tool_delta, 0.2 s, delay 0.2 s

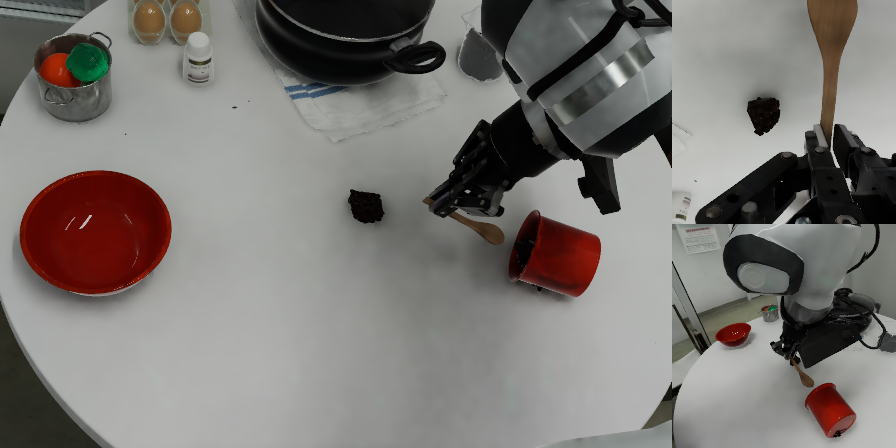R 233 752 570, -44 90 -1, -9 -5 -99, 9. Camera 862, 12 81 57, 99 -15 0

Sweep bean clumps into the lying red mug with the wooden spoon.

R478469519530512572491
